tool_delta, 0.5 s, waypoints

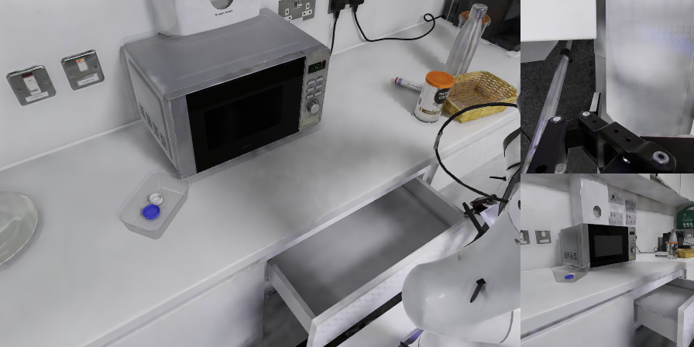R 556 827 616, -23 90 38, -48 -44 76, 88. Camera 741, 0 71 70, 100 0 0

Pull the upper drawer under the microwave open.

R501496503501501500500
